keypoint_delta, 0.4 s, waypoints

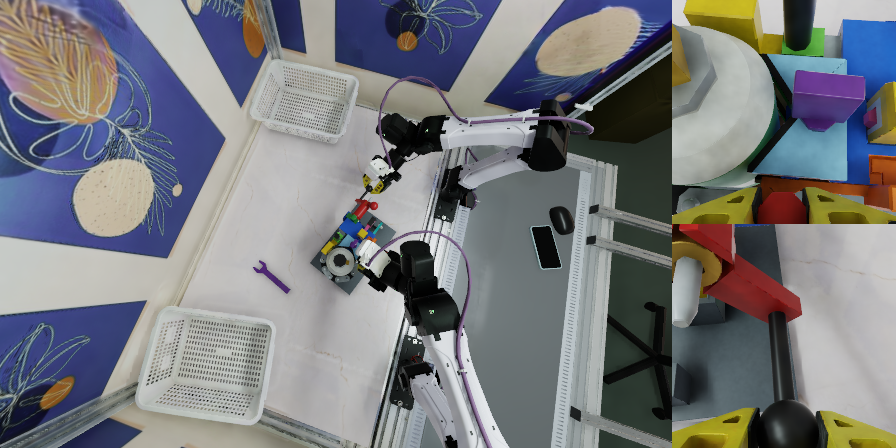R 103 721 286, -57 60 -55, -70 -1 71, 21. L 73 655 58, -56 72 41, 57 -3 82, 17. Camera 847, -1 97 23, 100 1 0

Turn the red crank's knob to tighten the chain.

R532506472487502516516502486 L499500500492501487511500515
